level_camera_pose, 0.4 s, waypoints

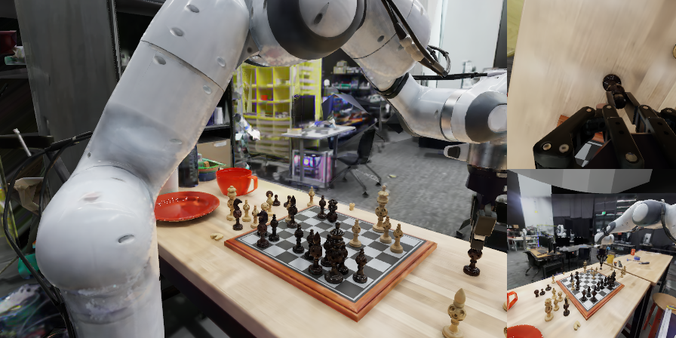R 466 320 604, 0 100 0, -48 0 -88, 16. Camera 395, 0 25 97, 100 1 0
R616580401500600500452500412016

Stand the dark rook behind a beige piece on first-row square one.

R610544403500600500447500415000
